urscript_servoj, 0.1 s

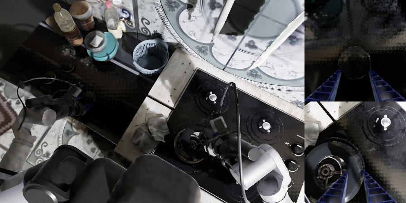R joints -44 -59 19 -132 -75 90 -77, 353 -126 86, 31 40 -86, 79 -61 0, 34. L joints 36 40 28 -115 72 50 122, 251 455 -84, 63 -12 -77, -18 -98 0, 60. Camera 115 3 959, 27 15 -95, 50 -87 0
servoj([-0.7719, -1.0342, 0.3356, -2.3055, -1.3006, 1.5682, -1.3369]) # right
rq_move(172) # right
servoj([0.6309, 0.6925, 0.4911, -2.0139, 1.2525, 0.8751, 2.1300]) # left
rq_move(107) # left

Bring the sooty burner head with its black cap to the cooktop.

servoj([-0.7888, -1.0307, 0.3731, -2.3941, -1.2785, 1.5763, -1.2329]) # right
rq_move(205) # right
rq_move(138) # left
